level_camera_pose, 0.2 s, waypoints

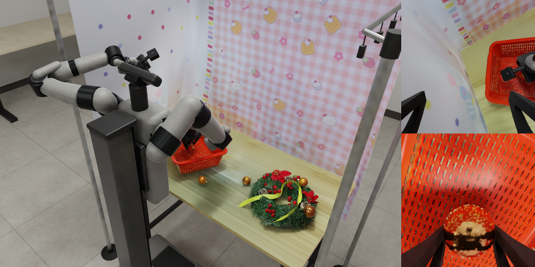R -57 1040 1409, -8 99 15, 70 -5 71, 47. L -221 639 1414, 50 60 62, 46 43 -78, 89. Camera 1085, 0 56 83, 100 0 0
R486760602492599515570495571047 L445660603550560562546543422089

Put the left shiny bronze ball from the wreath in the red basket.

R486761603492598516570494571066
